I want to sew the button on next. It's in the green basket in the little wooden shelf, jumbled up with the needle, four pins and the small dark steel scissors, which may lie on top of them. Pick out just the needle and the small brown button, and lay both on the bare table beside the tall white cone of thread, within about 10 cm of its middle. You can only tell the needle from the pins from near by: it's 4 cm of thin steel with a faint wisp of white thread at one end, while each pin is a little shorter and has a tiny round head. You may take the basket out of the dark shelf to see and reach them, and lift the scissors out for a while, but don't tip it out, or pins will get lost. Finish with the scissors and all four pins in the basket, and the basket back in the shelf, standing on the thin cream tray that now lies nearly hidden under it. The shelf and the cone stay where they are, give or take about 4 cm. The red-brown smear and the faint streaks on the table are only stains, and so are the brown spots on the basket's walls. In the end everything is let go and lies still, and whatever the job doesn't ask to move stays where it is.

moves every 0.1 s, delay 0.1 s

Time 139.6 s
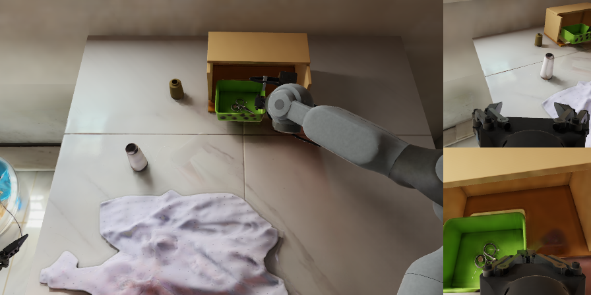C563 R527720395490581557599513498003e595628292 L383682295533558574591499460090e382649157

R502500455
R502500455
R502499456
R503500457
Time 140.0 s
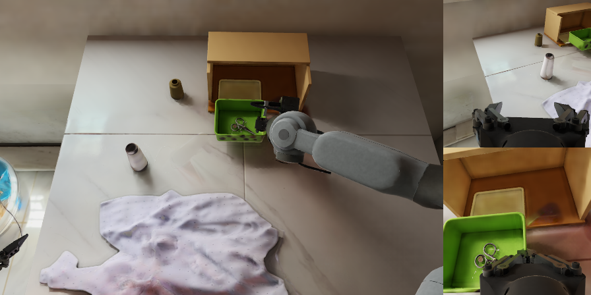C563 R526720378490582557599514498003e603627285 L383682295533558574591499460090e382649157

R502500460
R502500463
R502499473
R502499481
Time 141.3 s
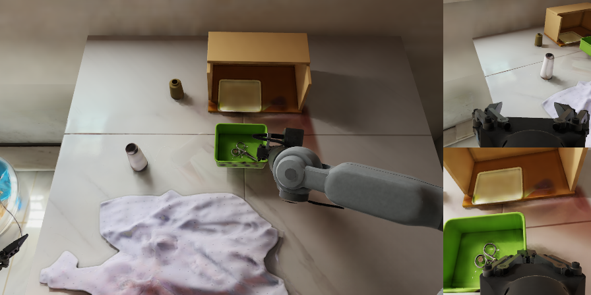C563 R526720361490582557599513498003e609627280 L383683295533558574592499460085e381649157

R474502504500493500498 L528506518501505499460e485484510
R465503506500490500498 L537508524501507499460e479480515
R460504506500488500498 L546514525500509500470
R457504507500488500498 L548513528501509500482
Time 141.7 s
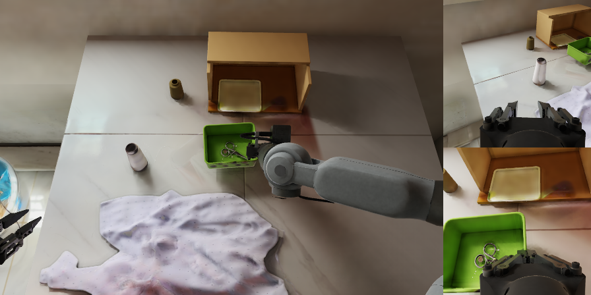C563 R515721364483581556599513511003e604627285 L396686305539557572588500453024e373644165

R470511504500492500498 L551512529501510499494e470489535
R482518502500496500498 L550511529501510499500e469485541
R493520499 L549515527500509499500
R497517498 L549515528501509499500
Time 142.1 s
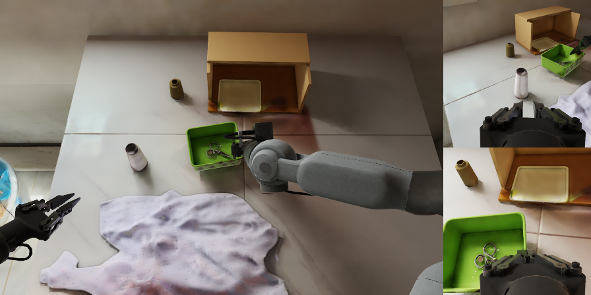C563 R507726366479581555598512518003e599628289 L416690317549555568581500442019e362641182

R498509498499499500524 L549514529501509499500
R499504499500500501524 L546514529501508499500
R501496495500500500519 L544515529496508505500
R503491489499500500506 L544517528490508511500
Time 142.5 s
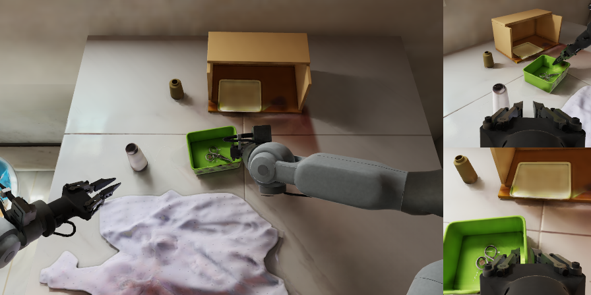C563 R507727365479581555597513518023e599629289 L434695327555555563575500434019e355636204

R510478484 L546514530490509513500
R517469482 L544513531490509513500
R535473489 L543514532490508513500
R549482496 L543514534491508513500
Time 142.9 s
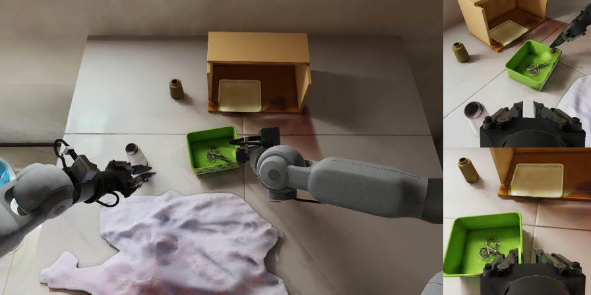C563 R511719359479582554597513519025e605626283 L453702337551573546566502424019e357626242

R559488501 L542515533490508512500
R560491501 L541516533490507512500e560459582
R556492501 L539518534490507513500e576449577
R552493501 L535520535490507515500
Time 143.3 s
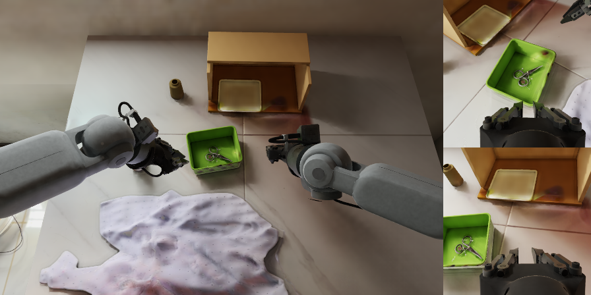C563 R535713358479581554597513519025e620624266 L476710349539588525554500416019e381613279

R538494500 L523530529494504511500
R528496501 L513538521498501505500e547500529
R514499500 L501537507e528501516
R506500500 L497527502
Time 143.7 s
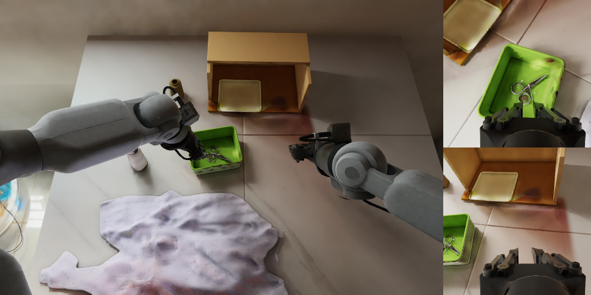C563 R546711358479581555597513518025e625624256 L484723356532593518550500413019e403606294

L496512502
L498506500e505499502
R500502499 Le505496501
R500502499
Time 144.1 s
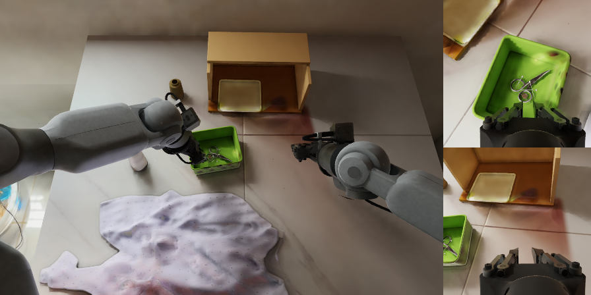C563 R546711358479581555597513518025e626625256 L483726356531593518550500414019e406607296

L499499501
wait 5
L502500501500504501500
L504500501500508501500
L507501503500515501500e524488506
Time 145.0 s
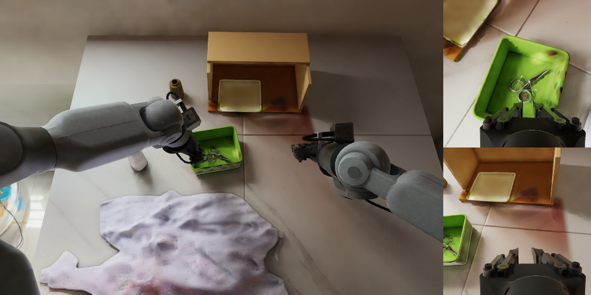C563 R547711358479581554597513518025e626625256 L484726356531593517547500412019e408606296

L508502503500520502500e529489508
L507502506501524503500
L509502506501526502500
L510504506500526503500
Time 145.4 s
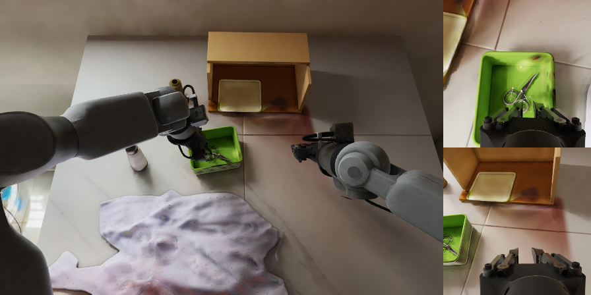C563 R547712358479581554597513518025e626625256 L489726357534594505511501401019e420604300

L511504505500527503500
L511504507501527502500e517521510
L511504506500526502500e513526509
L513503504500521501500
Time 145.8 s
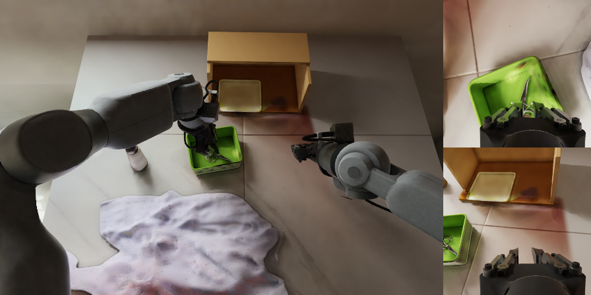C563 R547712358479581554597513518025e626625256 L493728358529595491470500405019e429609303

L512502505501518501500
L506506503500510501500
L502511502e495520503
L499511500e488520502
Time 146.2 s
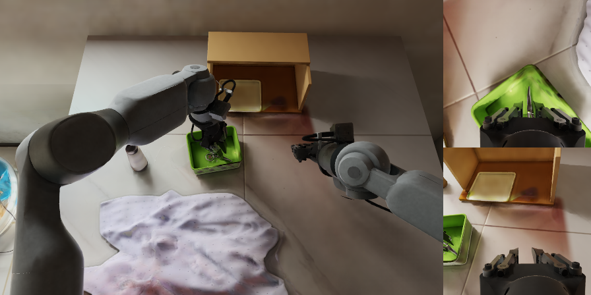C563 R547712358479581554597513518025e626625256 L496730359524596488454500411019e434614305

L503508499
L503504499500500499482
L501502499500500499482
L501501499500500499490
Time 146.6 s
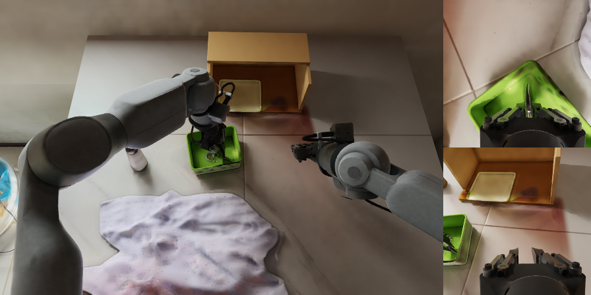C563 R547712358479581554597513518025e626625256 L496731359526596487455500411008e432618305

L501501499500500500494
L501501498500500500494
L501501498500500500494
L501497499
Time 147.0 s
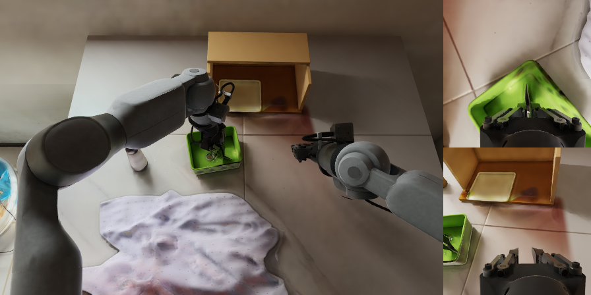C563 R547712358479581554597513518025e626625256 L496731359526596488455501411008e431619305

L500494499
L501494502500503500494e497507500
L502496505500506500494e500513502
L506499508500510499494
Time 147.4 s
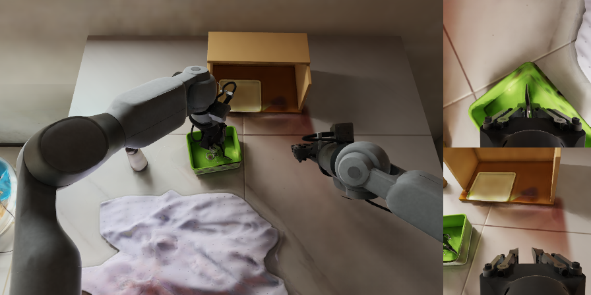C563 R547712358479581554597513518025e626625256 L496730359525596487452500412008e432619305

L506499511500513499494
L507499512500513500494
L504500513501512500494
L502503509501507500494e511517501
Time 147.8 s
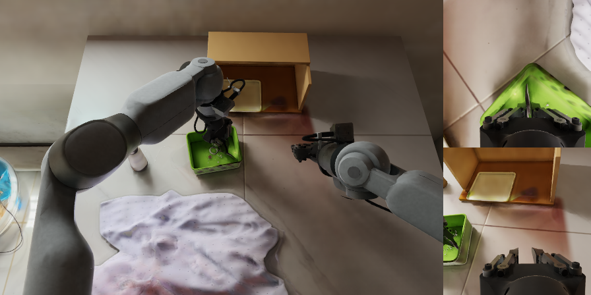C563 R547712358479581554597513518025e626625256 L499730362522596481434500425008e438626306

L500506506500502500494e504516501
L502505502499500499514
L500502502500500500509
L501499501501500500506
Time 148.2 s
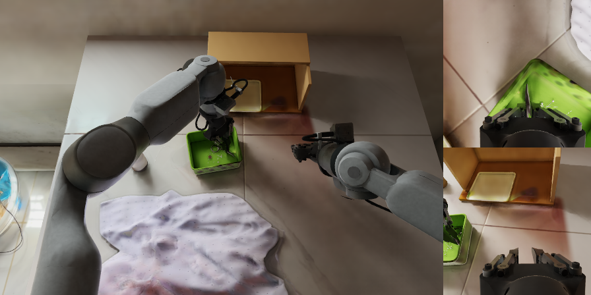C563 R547712358479581554597513518025e626625256 L499731364522596480433500426012e440630306

hold
hold
L499499502
L499499502
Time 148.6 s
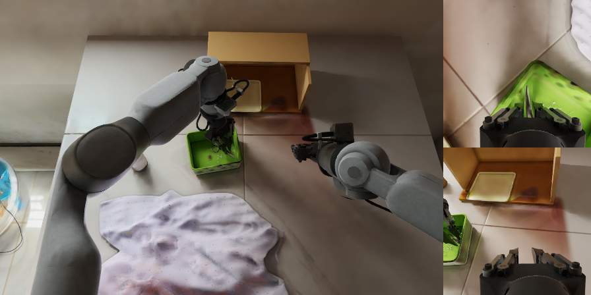C563 R547712358479581554597513518025e626625256 L500732364522596480432500426016e440629306

hold
hold
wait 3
L498493499
L497487498
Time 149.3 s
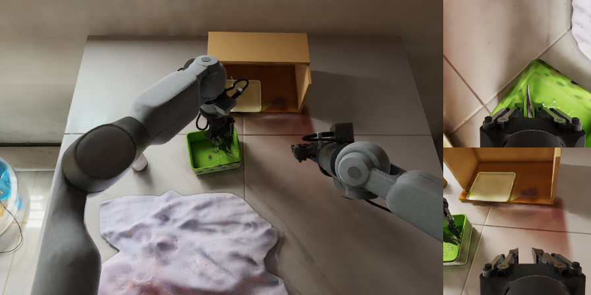C563 R547712358479581554597513518025e626625256 L499731364522596481433501426016e439628306

L497488498500490500500
L499494496499480500500
L497499494499476499500
L497499493500474499500e464498494
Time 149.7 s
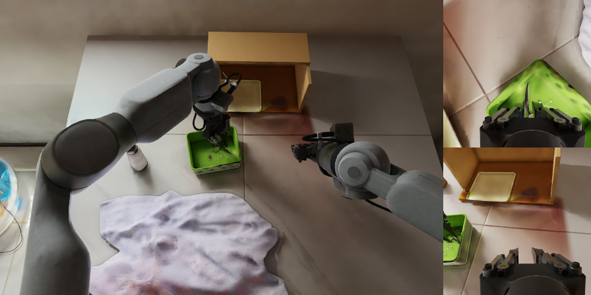C563 R547712358479581554597513518025e626625256 L497727364526596487454501411016e431625305

L495499491499473499500e462501493
L499499489499473498500
L497501489499473499500
L497499490500473499500
